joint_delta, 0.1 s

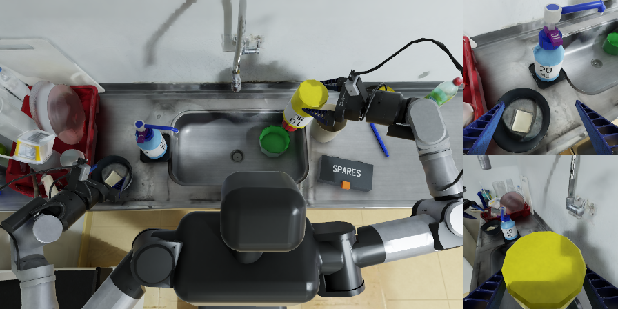R joints -33 -88 6 -96 30 -60 32, 430 -199 446, 36 90 -26, 92 -39 -5, 88. L joints 64 51 69 -129 125 53 136, 247 416 302, 75 -32 -58, -39 -92 0, 103. Camera -18 29 1218, 33 0 -94, -1 -100 0

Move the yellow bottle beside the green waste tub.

R381522595511510466500460
